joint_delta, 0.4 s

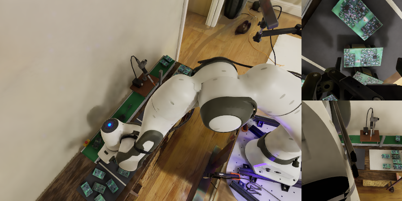R joints 19 58 11 -95 1 151 -102, 539 336 33, -13 13 -98, -81 -59 2, 88. Camera 311 430 993, 27 -43 -86, -85 -53 0

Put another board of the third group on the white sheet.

R500521500524497506492499
